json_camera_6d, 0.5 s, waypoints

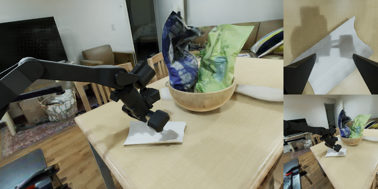R 38 108 580, 47 64 61, 63 25 -74, 80. Camera 409, -16 -89 -42
{"arm": {"position": [0.038, 0.108, 0.580], "rotation": [0.624, -0.726, 0.288, 0.628, 0.246, -0.739], "gripper": 0.080}}

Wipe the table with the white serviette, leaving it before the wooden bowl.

{"arm": {"position": [0.030, 0.077, 0.562], "rotation": [0.614, -0.739, 0.278, 0.627, 0.242, -0.741], "gripper": 0.086}}
